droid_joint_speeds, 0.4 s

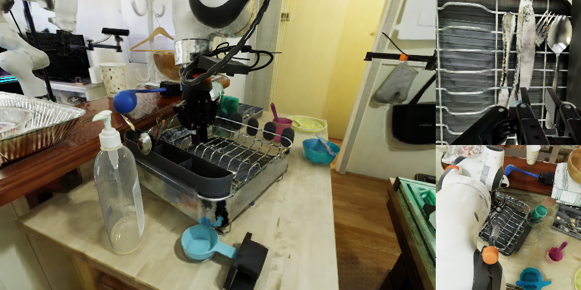R joints 7 30 5 -89 10 112 20, 634 174 149, -17 18 -97, 24 96 13, 21. Camera 391 614 380, 36 -82 -44, -91 -42 4

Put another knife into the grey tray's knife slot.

[0.00, 0.01, 0.00, -0.06, 0.00, 0.07, -0.01, 0.65]
